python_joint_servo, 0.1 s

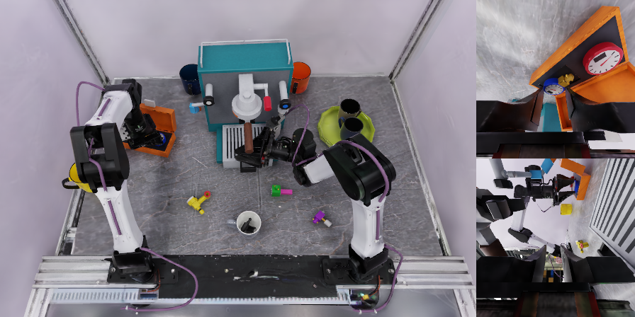R joints 27 118 46 70 -48 88, 316 30 139, 24 97 0, -1 0 -100, 32. L joints 6 122 98 -66 -1 -115, 425 318 55, -1 1 -100, 86 51 0, 45. Camera -162 11 952, 49 3 -87, 1 -100 -2
right.servo_j([0.472, 2.057, 0.798, 1.226, -0.844, 1.543])
right.gripper.move(0.032)
left.servo_j([0.102, 2.128, 1.712, -1.148, -0.019, -2.004])
left.gripper.move(0.045)

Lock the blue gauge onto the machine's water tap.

right.servo_j([0.513, 1.917, 0.637, 1.240, -0.777, 1.513])
left.servo_j([0.090, 2.077, 1.767, -1.231, -0.037, -1.949])
left.gripper.move(0.000)
